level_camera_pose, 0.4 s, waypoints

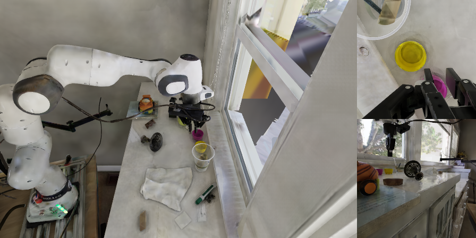R 68 629 646, 9 99 -4, -91 10 40, 24. Camera 753, 0 66 75, 100 0 0
R517657412509599496409510540024

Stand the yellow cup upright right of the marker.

R522681409515599497403515521024
